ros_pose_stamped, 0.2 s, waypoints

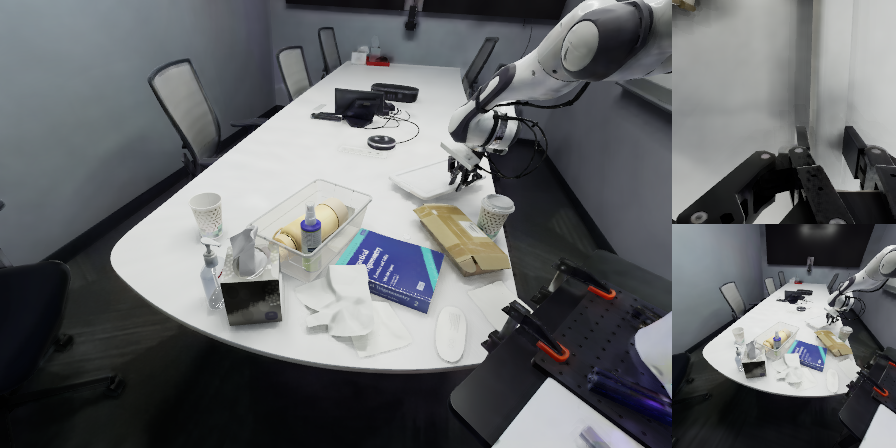R 640 -416 57, 20 -5 -98, 97 -13 20, 30. Camera 131 572 597, 62 -53 -58, -63 -78 4
pose: {position: {x: 0.6402, y: -0.4161, z: 0.0571}, orientation: {x: 0.750, y: 0.653, z: 0.058, w: 0.084}}
gripper: {position: 0.0304}

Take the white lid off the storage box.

pose: {position: {x: 0.6519, y: -0.4143, z: 0.0283}, orientation: {x: 0.754, y: 0.648, z: 0.070, w: 0.081}}
gripper: {position: 0.0000}
